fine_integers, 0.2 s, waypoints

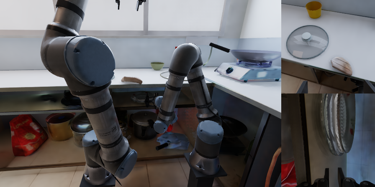R 532 -109 458, 93 -7 -37, 37 -3 93, 17. L 208 110 1073, 62 17 -77, 26 -97 0, 88. Camera -554 122 935, 93 -9 -35, -10 -100 0
53152,-10864,45818,15262,14157,9620,1746,20843,10982,107300,-28456,-3723,-10331,8760

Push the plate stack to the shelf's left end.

55226,-11970,45132,15471,13799,9292,1764,20844,10979,107295,-28458,-3719,-10332,8755
